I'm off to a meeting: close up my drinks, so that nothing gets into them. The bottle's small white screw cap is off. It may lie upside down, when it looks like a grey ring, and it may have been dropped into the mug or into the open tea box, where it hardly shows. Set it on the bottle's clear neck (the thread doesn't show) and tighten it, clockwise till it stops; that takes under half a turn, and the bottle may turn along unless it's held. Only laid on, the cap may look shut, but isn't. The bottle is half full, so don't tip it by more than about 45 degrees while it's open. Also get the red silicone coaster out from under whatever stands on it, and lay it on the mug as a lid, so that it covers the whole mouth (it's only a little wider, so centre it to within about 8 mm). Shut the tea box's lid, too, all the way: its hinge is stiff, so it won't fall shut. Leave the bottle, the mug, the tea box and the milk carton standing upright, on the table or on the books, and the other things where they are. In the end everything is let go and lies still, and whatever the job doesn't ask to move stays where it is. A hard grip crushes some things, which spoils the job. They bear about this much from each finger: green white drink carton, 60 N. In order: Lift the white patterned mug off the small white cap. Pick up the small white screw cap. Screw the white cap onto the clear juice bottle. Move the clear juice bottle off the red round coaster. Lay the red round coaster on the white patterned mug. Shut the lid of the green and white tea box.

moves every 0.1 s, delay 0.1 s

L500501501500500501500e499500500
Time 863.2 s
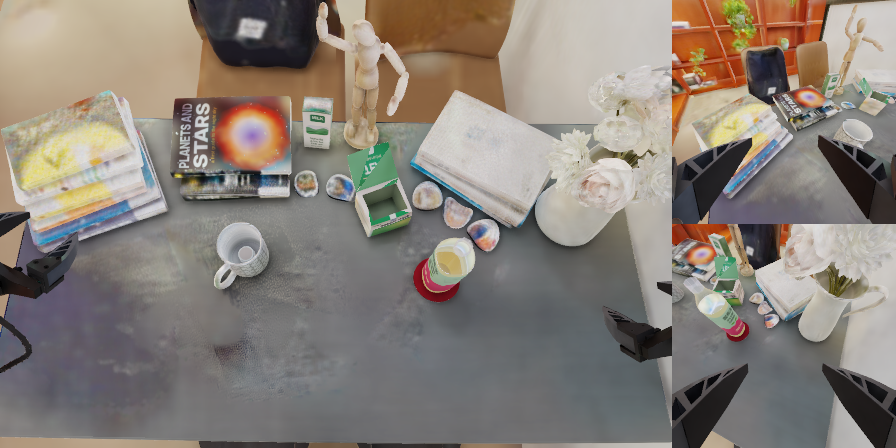C570 R604664274478581554593500536089e610583166 L402661304534555576591501458090e424653197

L501503504499502505500e496499501
L502507507498504511500e492498502
L502508512498506517500e489496503
L503509515497509522500e485495504
L503508517497511526500e482493506
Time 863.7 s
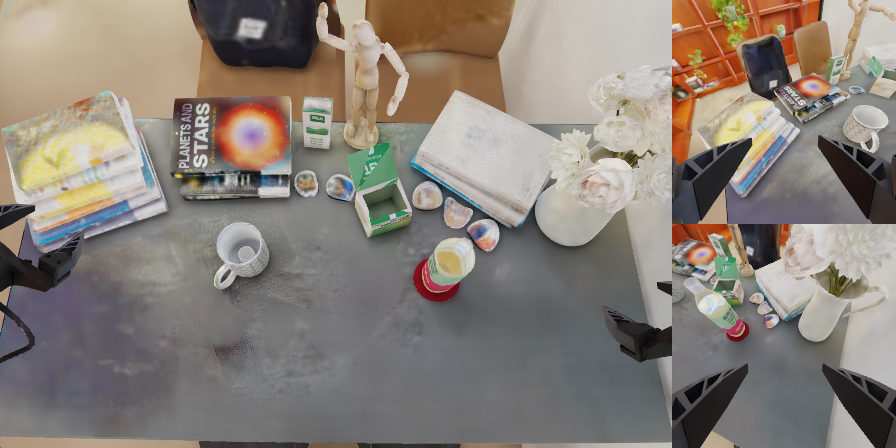C570 R604664274478581554593500536089e610583166 L402665309525565571585520451090e421651198

L504506520499513530500e480491506
L506504522500516533500e478490506
L509503522500519536500e476488507
L513499523501521538500e476486507
L520497523502523539500e475485507
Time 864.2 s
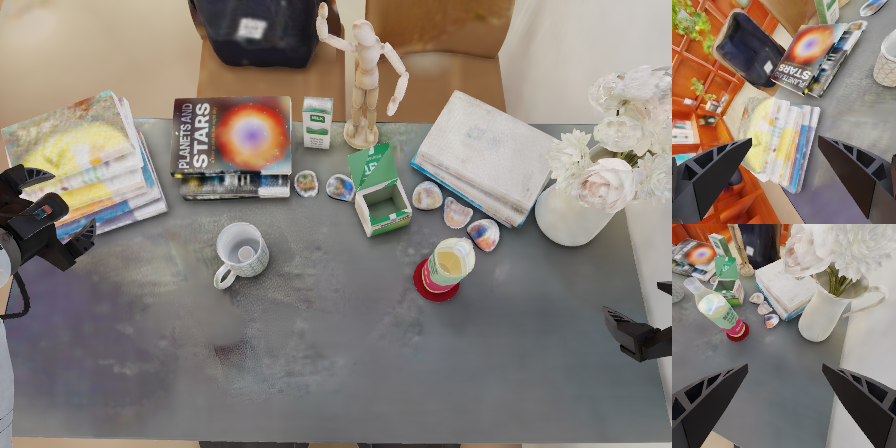C570 R604664274478581554593500536089e610583166 L404667320501574568540562432090e410646201

L526495521504526539500e475483507
L533496517504529538500e476481506
L540500512503531537500e476480507
L546504506503533535500e477479507
L550508498503534533500e478478506
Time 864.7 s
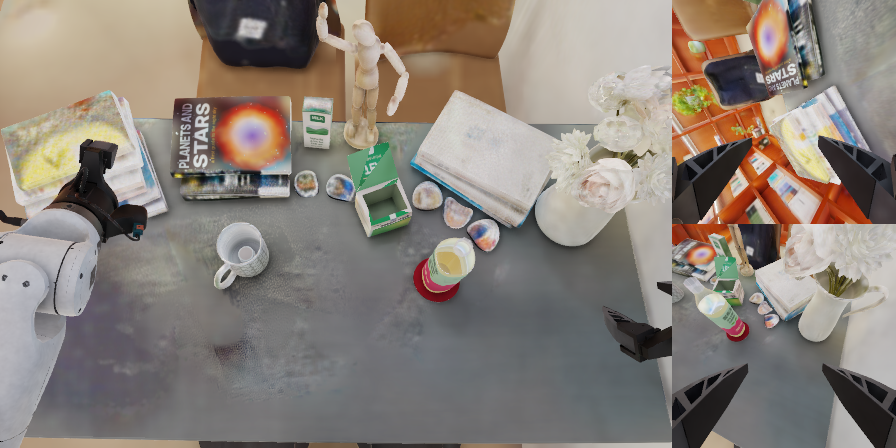C570 R604664274478581554593500536089e610583166 L421666328490563577456566440090e398637205

L551514489501534532500e479477506
L551520480500533529500e481477506
L548523473499532526500e482477505
L542527467497531524500e484478505
L536527463497529521500e486478504
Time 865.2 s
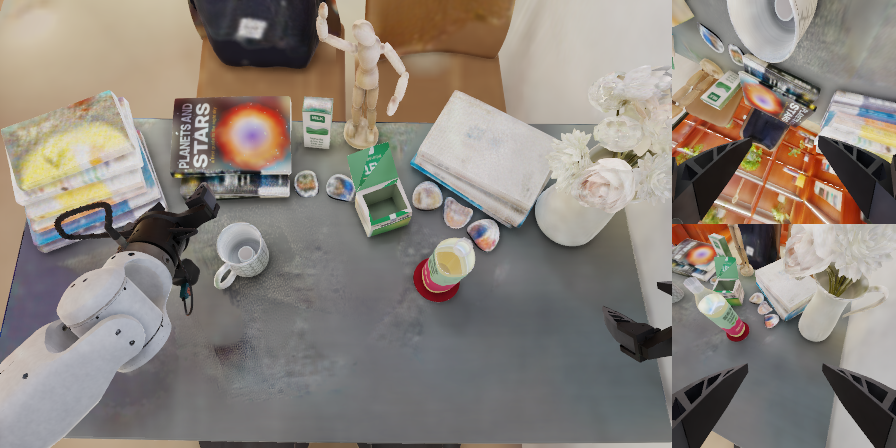C570 R604664274478581554593500536089e610583166 L444675319504561579408533479090e390627207

L529527461497526518500e488480503
L522526461496523516500e490482502
L515523464496519513500e492484502
L511518470496515510500e493487502
L507514477497511507500e495490502
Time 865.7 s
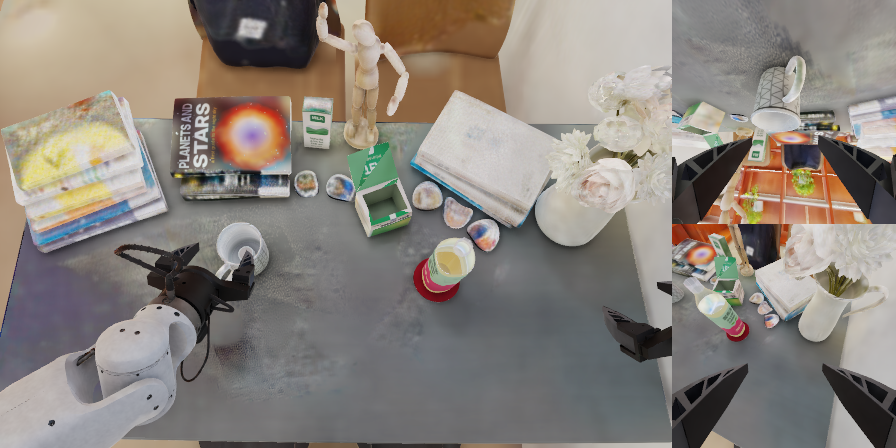C570 R604664274478581554593500536089e610583166 L457688299518569570402503522090e384618208

L504507487499506504500e497494501
L500503494499502502500e499497500
hold
hold
hold
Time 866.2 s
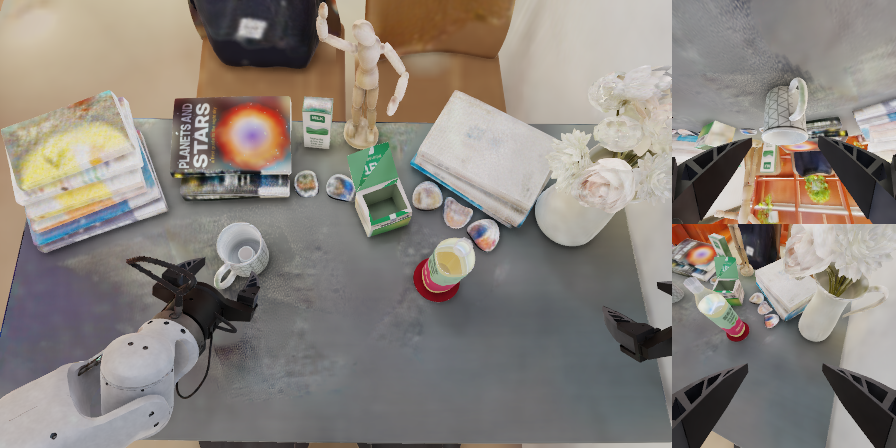C570 R604664274478581554593500536089e610583166 L458690296519571568404500527090e384617209

hold
L500508508e504509502
L503526525e515529506
L510539537e526544512
L514532531e525537514
L511513516e513518508
L505502505
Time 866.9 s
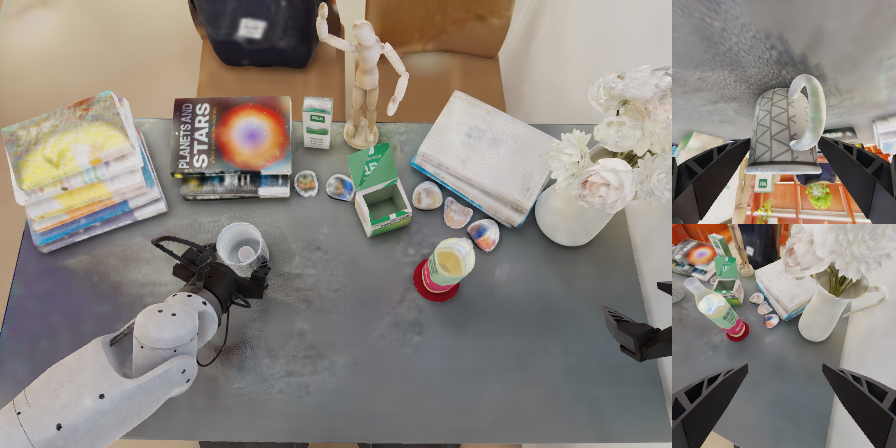C570 R604664274478581554593500536089e610583166 L461703307519571568404500527090e391629212

hold
hold
hold
L501500500500501500471
L501499500500501500471
L500500500500500500483
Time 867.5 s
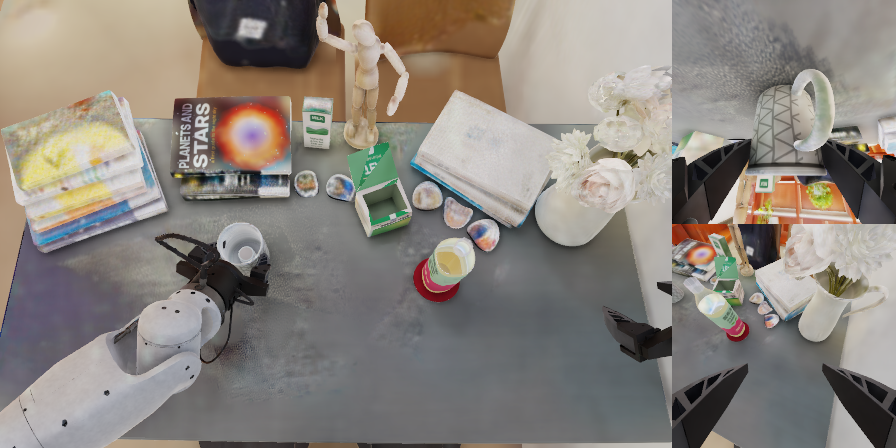C570 R604664274478581554593500536089e610583166 L462703307519571568404500527078e392631213

L499500500500500500485
L500500500500500500485
L500500500500500500485
L502497502500498498490e502502499
L509489507500491491490e508510496
L516480513500482482490e516519492
L519472516499475475490e524527488
L515472512495469470490e532531483
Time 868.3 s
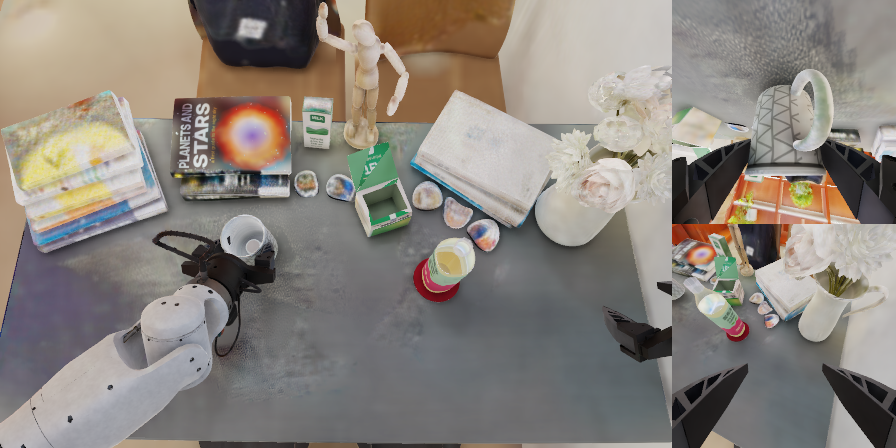C570 R604664274478581554593500536089e610583166 L465699310518569570402517509077e397635210

L509477505490464467490e539532478
L503485495486462465490e544530475
L501493485482463465490e546526472
L501500476479466466490e546521472
L504501472480470468490e544515473
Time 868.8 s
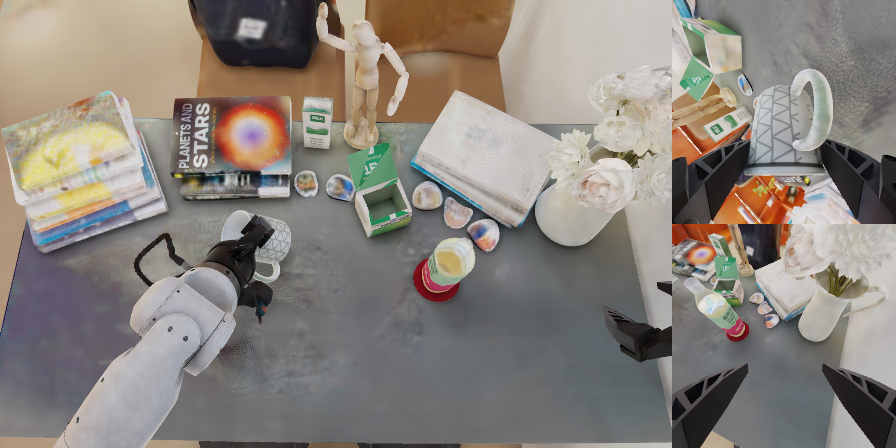C570 R604664274478581554593500536089e610583166 L467692308516577562443558442077e416649200

L505501471482476473490e538509476
L506500475485482479490e530505482
L504499485491489487490e519503490
L502498496498496495490e508501496
L500498500
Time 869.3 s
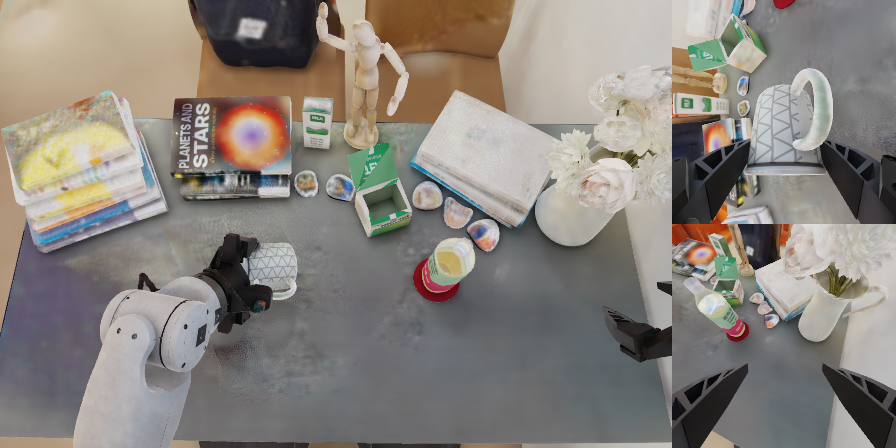C570 R604664274478581554593500536089e610583166 L469693296527584547488551415077e431653190

L500497501
L500497501
L500498502
L499498502
L499499501
hold
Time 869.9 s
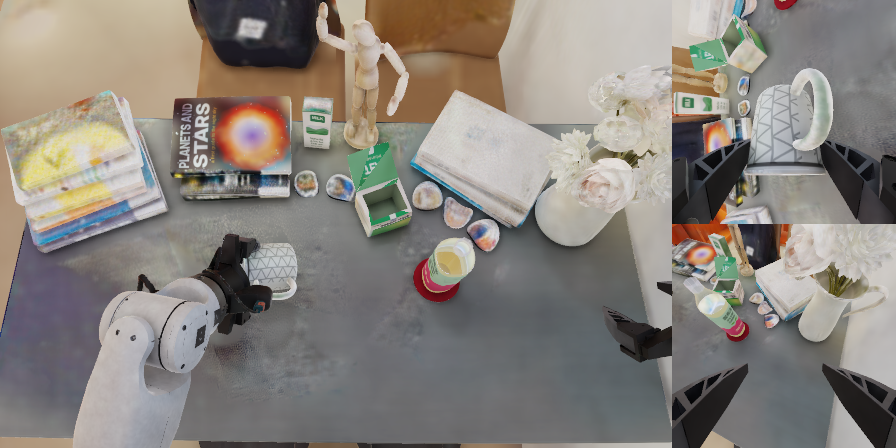C570 R604664274478581554593500536089e610583166 L469693296527584548488552415077e432653190

hold
hold
L499502501497494495490e507502500
L497511501490478481490e525504495
L495522497482462467490e545505491
L494529490477455461490e556502488
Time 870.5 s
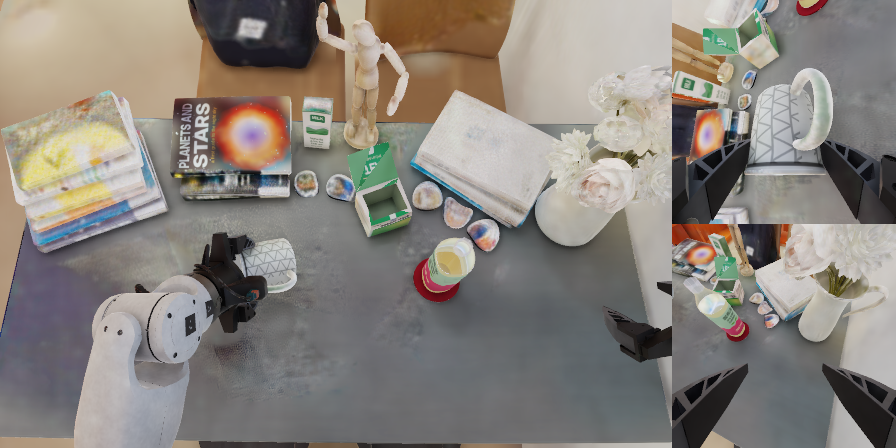C570 R604664274478581554593500536089e610583166 L469695296533582546517543411077e437654189

L498529485477458463490e554498490
L501521486484472474490e537497493
L502509493494489489490e516498496
L501503498499497498490
L502501499
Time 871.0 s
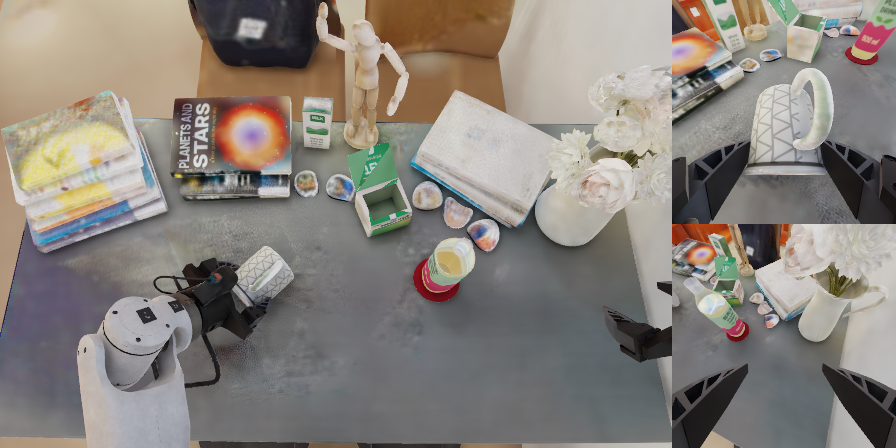C570 R604664274478581554593500536089e610583166 L467705292546577545570501428077e455654185

L502500499
hold
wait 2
L500502498504501495490
L498504497508501491490
L494509495506499492490
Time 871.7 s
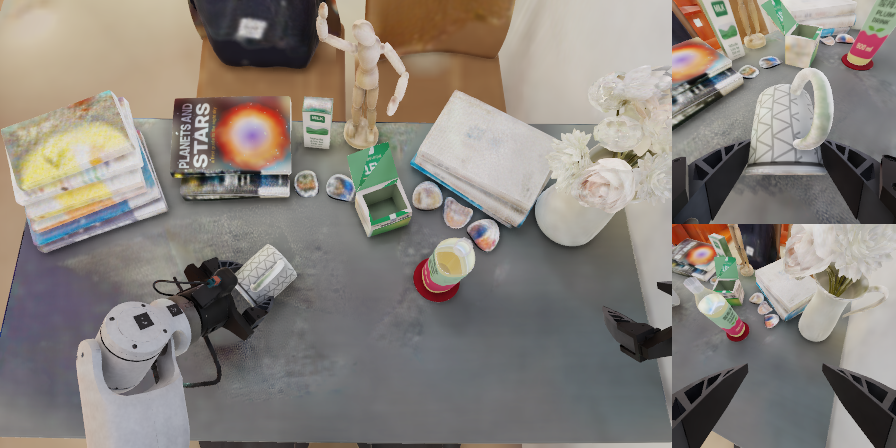C570 R604664274478581554593500536089e610583166 L468704292551570549569501427077e456653184

L495507495507499492490
L496504495509499490490e495496490
L495505494506499492490e493497492
L494505494505500494490
L495500497507499493490
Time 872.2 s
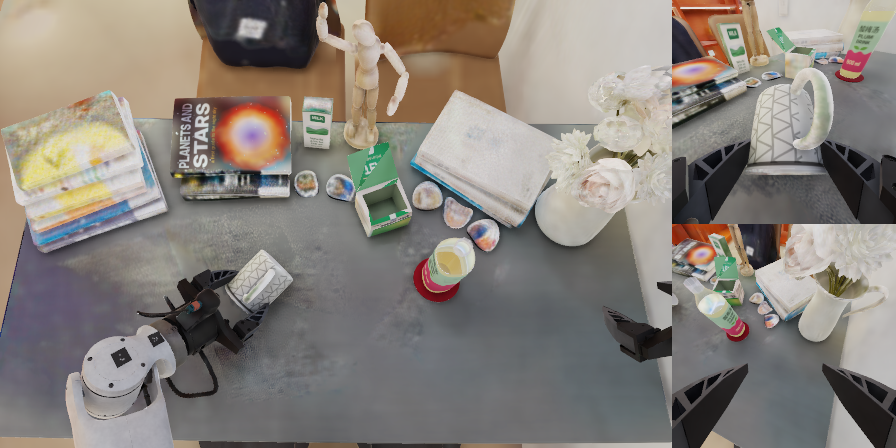C570 R604664274478581554593500536089e610583166 L467706290560555557569500428077e456652180

L494501496507499492490
L495501496505499494490
L495501497504500495490
L496499497506500493490
L495500497507499493490
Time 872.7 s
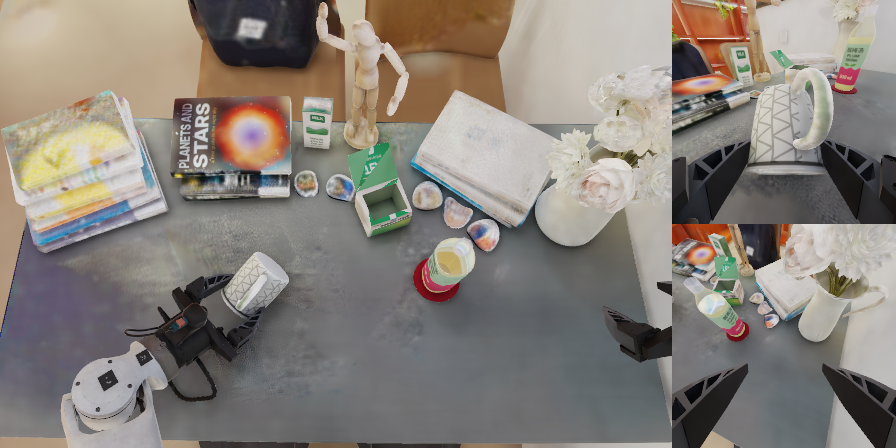C570 R604664274478581554593500536089e610583166 L465705289567538564569500428077e455652180

L495500498505499495490
L495500498505500494490e489501500
L495499498507500493490e486502501
L496501496507500493490
L497500497505500494490
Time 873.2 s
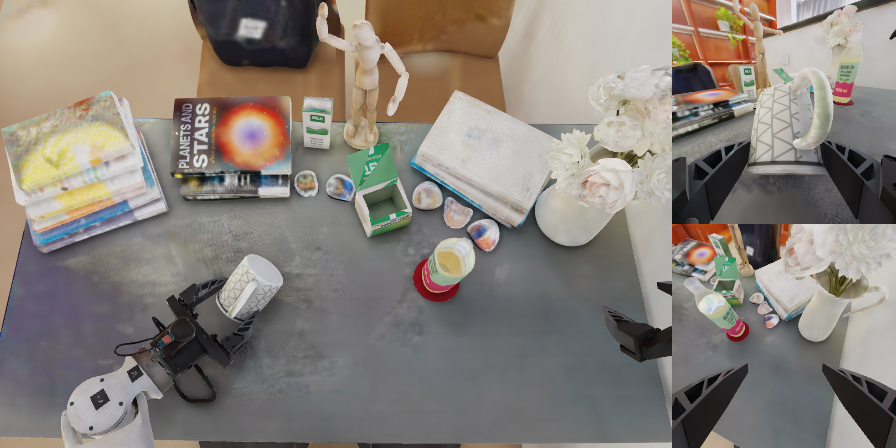C570 R604664274478581554593500536089e610583166 L464704287570524568570500428077e452652181

L497501500
L497500501
L498500501
hold
hold
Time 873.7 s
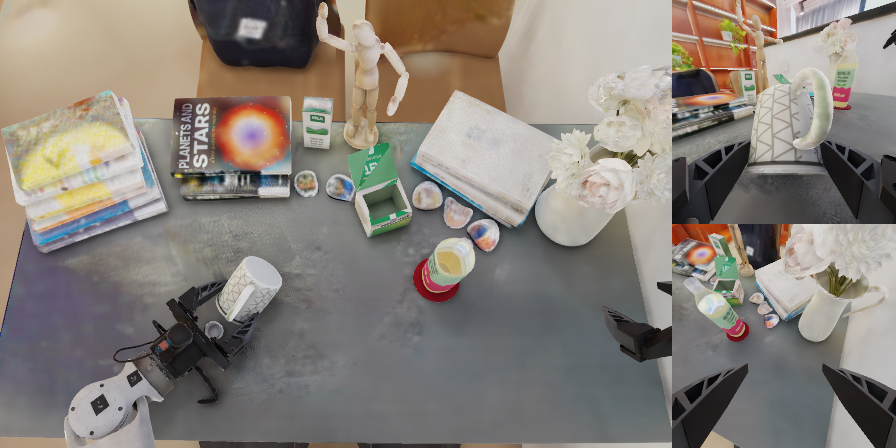C570 R604664274478581554593500536089e610583166 L463704287570519568570499428077e450653182

hold
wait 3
L503498502501503502490e497501502
L510494509503509508490e488503506
L519488517506517515490e477504513
L524483522509524522490e466505520
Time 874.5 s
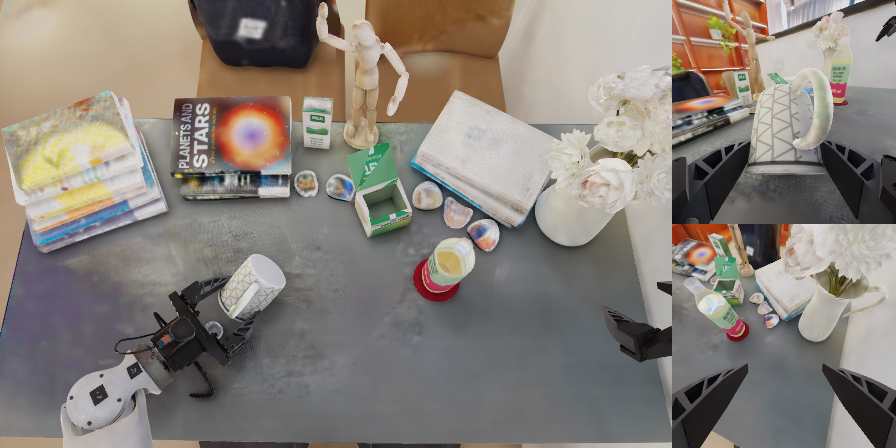C570 R604664274478581554593500536089e610583166 L466703289575523562563507422077e446653184

L525482523511528529490e458503526
L523482521514530535490e452500531
L517483517517531538490e448494534
L508485514518529540490e447488536
L499486512520526540490e448482535
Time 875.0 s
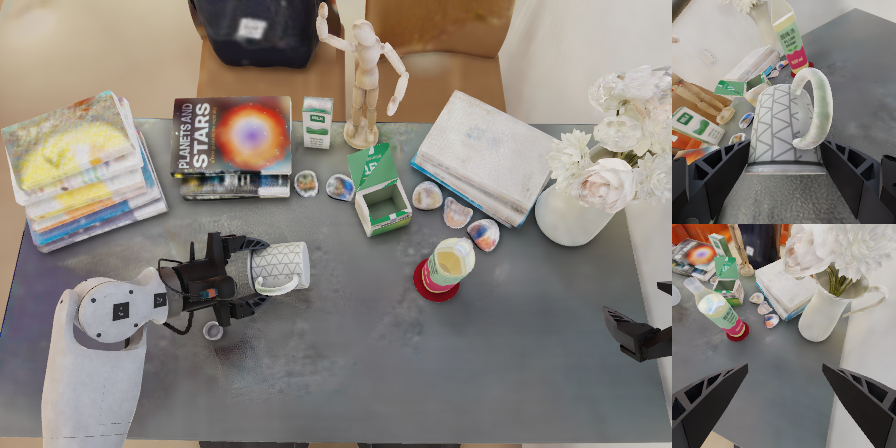C570 R604664274478581554593500536089e610583166 L476696298570565530493548413077e422651199

L493485510521524538490e451477532
L488486508520521535490e456473529
L486485507518518529490e462472524
L487486505515515523490e470474518
L489489503512511517490e478479512
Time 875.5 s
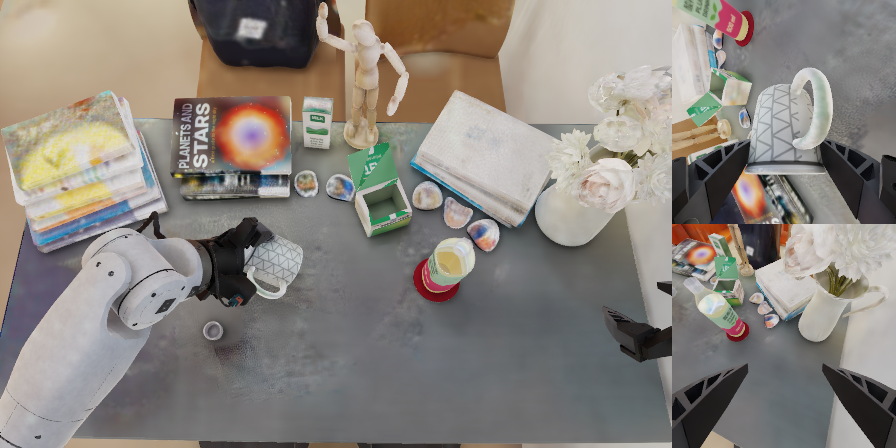C570 R604664274478581554593500536089e610583166 L471691302539585535438552441077e403642212

L494492502508506510490e487487506
L497497501503502504490e495495502
hold
hold
hold
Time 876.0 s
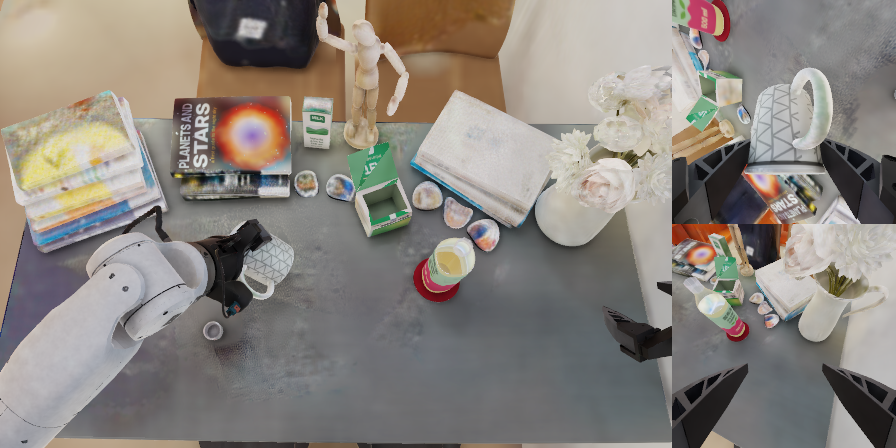C570 R604664274478581554593500536089e610583166 L468688302531587539428548450077e398637215

hold
L501500502501500501490e500500501
L502503504503502503490e499499504
L503507507506505506490e498497508
L503511510509508510490e497496512
L503512512511511513490e497494516
L504512513512513514490e497493518
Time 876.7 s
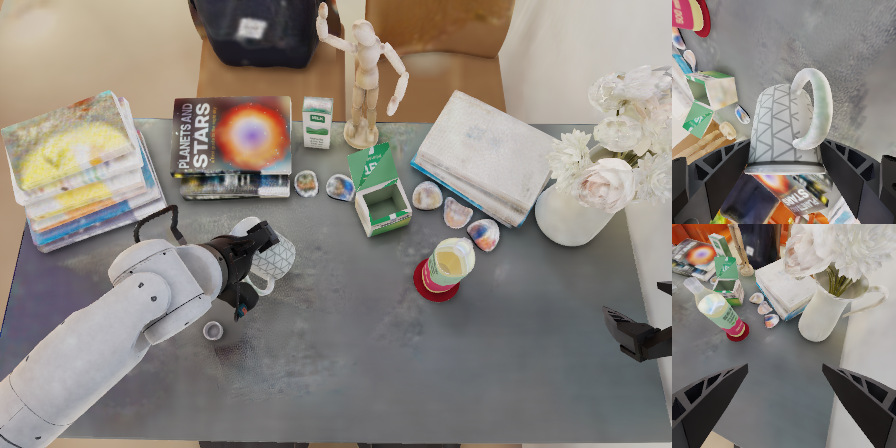C570 R604664274478581554593500536089e610583166 L469692305525585546418544463077e397635219

L504512514513515515490e496491519
L504512512514517516490e496489519
L503512510515519517490e495488518
L502511507514519516490e495488516
L501511504512518515490e496488515
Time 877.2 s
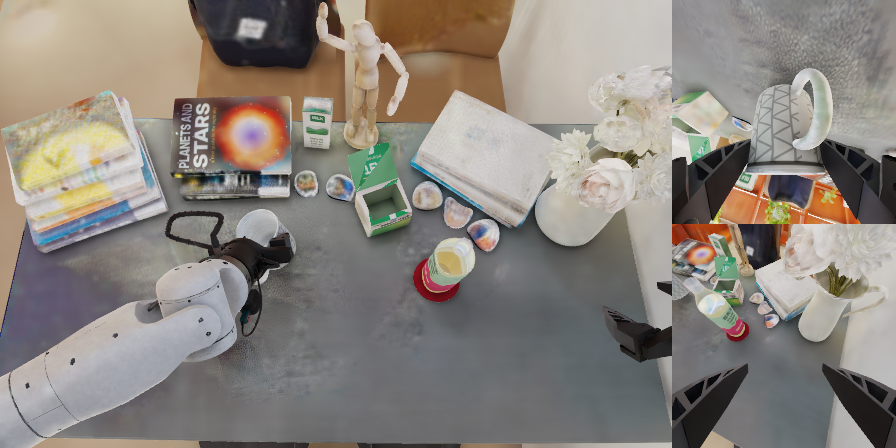C570 R604664274478581554593500536089e610583166 L472699311518577561403523499077e395631228

L500510502510516514490e496489513
L499508501508514512490e497490510
L499505500506511508490e497492507
L498503500504506505490e498495504
L498502501502502502490e499498502
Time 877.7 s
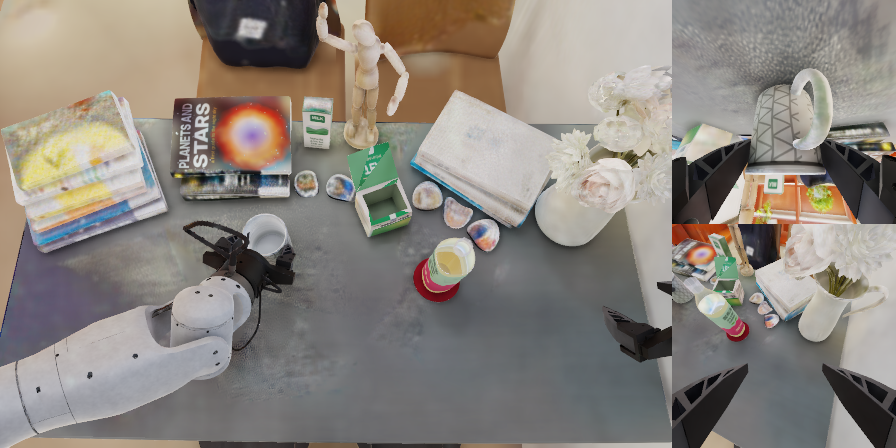C570 R604664274478581554593500536089e610583166 L472703311519571568404501527077e393626233

hold
hold
hold
hold
L499500500500500500514
L499500499500500500513
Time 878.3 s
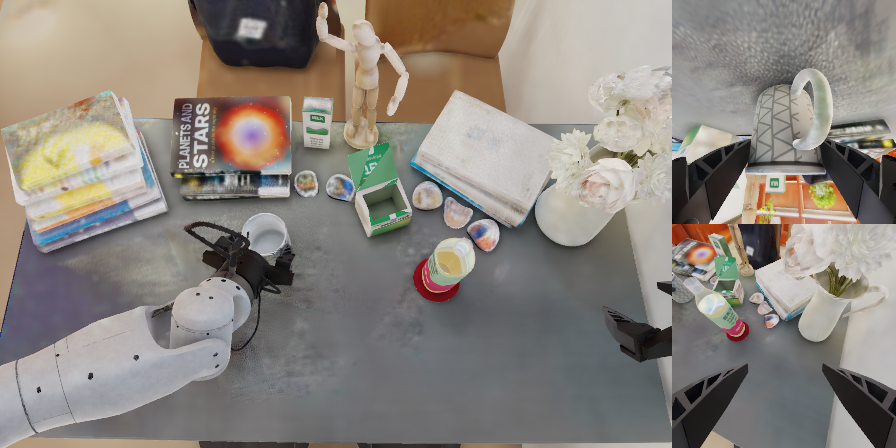C570 R604664274478581554593500536089e610583166 L472703311519571568404500527079e393625233

L500500499500500500510
hold
L500496495
L499491491
L497490489
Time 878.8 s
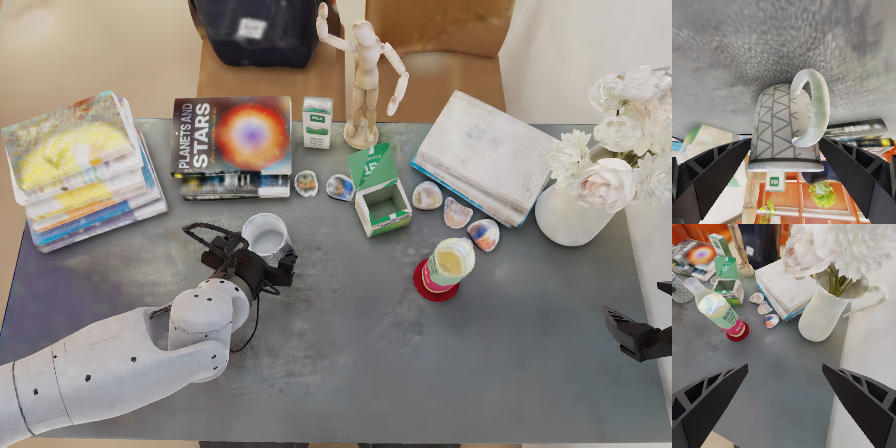C570 R604664274478581554593500536089e610583166 L472702310520570568404500527089e393625233

L497491489
L496491489
L497490489
L498493493
L498493493
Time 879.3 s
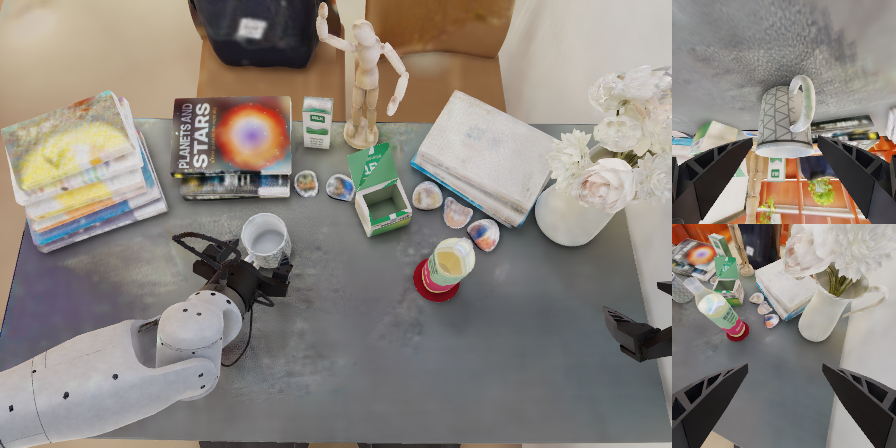C570 R604664274478581554593500536089e610583166 L470696305520570568404500527089e389621230

L497491491
L496490489
L496490489
L497490489
L497490489
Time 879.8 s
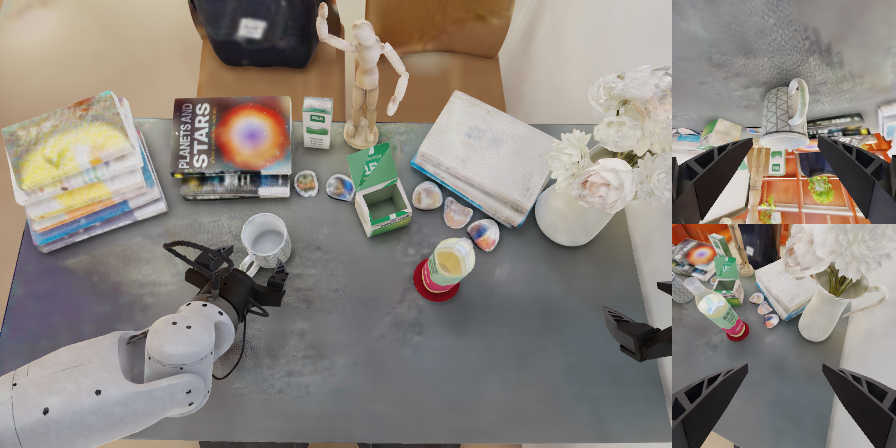C570 R604664274478581554593500536089e610583166 L469692300520570568404500527089e387618228

L498493493
L498498497
hold
hold
hold
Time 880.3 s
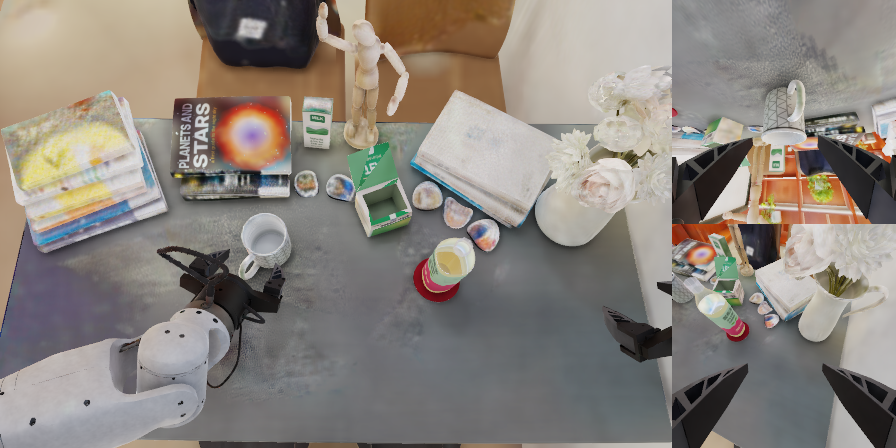C570 R604664274478581554593500536089e610583166 L468690299519570568404500527089e385615227

hold
L499499498498501501500e499497502
L495499493493504504500e496489505
L490496488489507507500e494479508
L486491484487508509500e492473507
L485488481486508509500e492472505
L487486483488506506500e493475502
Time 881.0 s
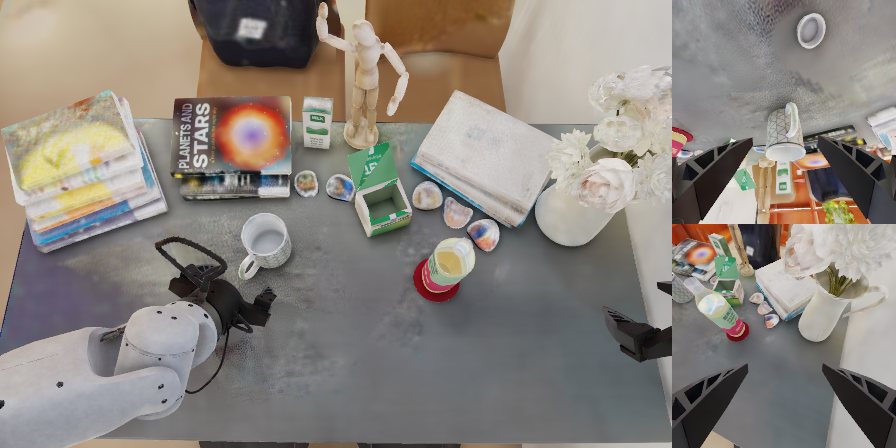C570 R604664274478581554593500536089e610583166 L463690288517587547408497539089e383607229

L490488491493504504500e495483499
L495493499e498493499
L499498501
hold
hold
